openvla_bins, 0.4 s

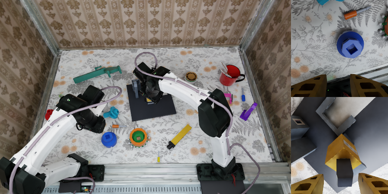R 23 -4 985, -7 26 96, 83 55 -9, 39. L -206 125 859, 6 40 92, 95 26 -18, 25. Camera 965, -2 -50 -87

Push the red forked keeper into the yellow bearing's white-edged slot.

156 113 110 121 111 89 97 128 128 128 128 128 128 67
